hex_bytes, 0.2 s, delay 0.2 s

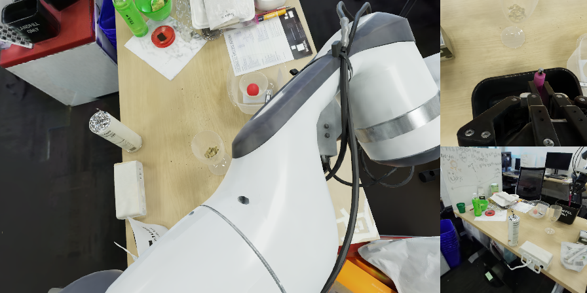R 70 584 203, -56 82 9, 4 -8 100, 11. Camera 825, -16 94 29, 99 17 0

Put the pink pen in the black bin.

7577E58FE8027F780CFF6
